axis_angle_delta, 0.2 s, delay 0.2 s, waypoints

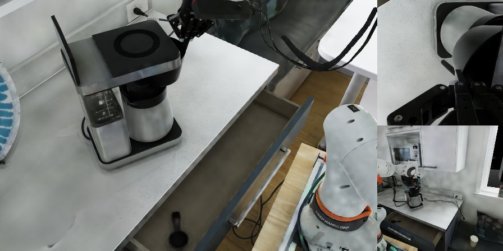R 503 -85 483, 23 17 -96, 54 80 27, 4. Camera 96 567 1057, 33 -56 -76, -86 -51 0

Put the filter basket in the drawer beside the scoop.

position: -2.1 -3.6 0.6; rotation: -0.81 -0.58 0.01 1.3; gripper: 0.0
